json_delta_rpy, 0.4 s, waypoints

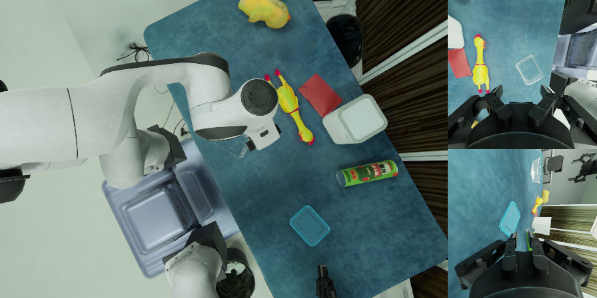R 396 -420 112, 40 82 -41, 18 37 91, 25. L 348 154 260, 0 0 -100, -99 -12 0, 85. Camera 240 68 1044, 2 6 -100, 91 -42 0

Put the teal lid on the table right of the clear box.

{"done": true}
